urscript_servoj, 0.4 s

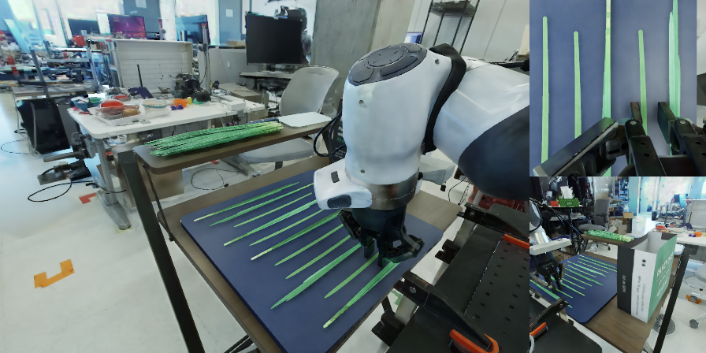R joints 19 35 -9 -135 -48 159 -34, 435 47 27, 0 -36 -93, -100 -4 2, 23. Camera 290 437 361, 68 -57 -46, -62 -78 4
servoj([0.3402, 0.6136, -0.1554, -2.3551, -0.8329, 2.7689, -0.5935])
rq_move(189)

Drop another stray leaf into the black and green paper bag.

servoj([0.3648, 0.6217, -0.1817, -2.3519, -0.8751, 2.7779, -0.5436])
rq_move(190)
